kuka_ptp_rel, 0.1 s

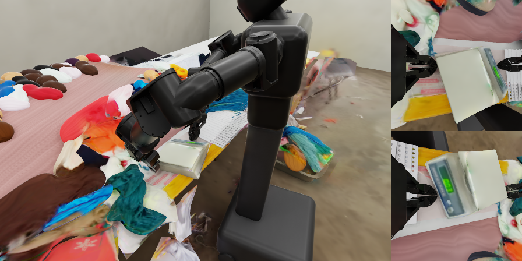R joints 111 -154 -79 -105 -74 55 -11, 312 33 27, 5 34 -94, 98 -21 -3, 0. L joints 97 110 56 -96 15 -1 -37, 362 303 27, 3 -37 -93, -97 20 -11, 0. Camera -113 920 736, 35 -75 -56, -91 -42 0

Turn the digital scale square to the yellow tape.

R: PTP_REL {A1 0.41, A2 0.17, A3 -0.39, A4 -0.22, A5 -0.95, A6 0.16, A7 -1.19}
L: PTP_REL {A1 -0.02, A2 0.40, A3 0.08, A4 0.37, A5 -0.07, A6 -0.16, A7 -0.12}
